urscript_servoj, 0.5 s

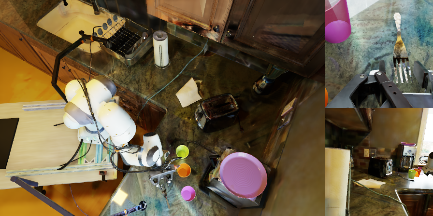R joints -42 16 2 -137 -114 154 -37, 397 -387 25, 16 -67 -72, -97 -24 0, 48. Camera 388 -532 1287, 2 46 -89, 100 -6 -1
servoj([-0.7382, 0.2781, 0.0311, -2.3891, -1.9836, 2.6949, -0.6478])
rq_move(117)

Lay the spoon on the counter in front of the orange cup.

servoj([-0.7319, -0.0497, 0.0270, -2.5431, -1.5822, 2.7385, -1.0720])
rq_move(67)
